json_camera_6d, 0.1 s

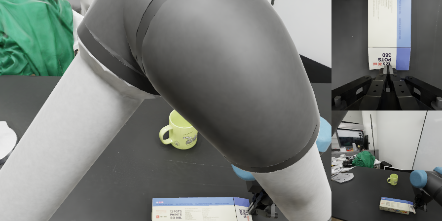R 216 238 856, -21 70 68, -1 -70 71, 1. Camera 821, 0 -71 -70
{"arm": {"position": [0.216, 0.238, 0.856], "rotation": [-0.977, -0.145, -0.157, -0.011, -0.700, 0.714], "gripper": 0.001}}

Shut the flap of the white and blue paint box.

{"arm": {"position": [0.213, 0.244, 0.863], "rotation": [-0.977, -0.144, -0.156, -0.011, -0.700, 0.714], "gripper": 0.000}}
